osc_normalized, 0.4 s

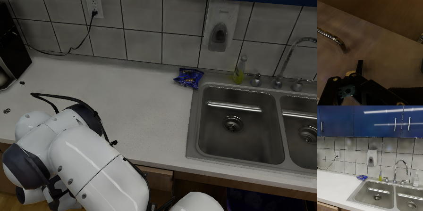R 387 381 53, 63 -41 -66, 1 85 -52, 86. Camera -115 8 1115, 67 11 -74, 16 -99 0

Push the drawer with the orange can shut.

[0.170, -0.004, -0.004, 0.007, -0.030, 0.023, -1.00]
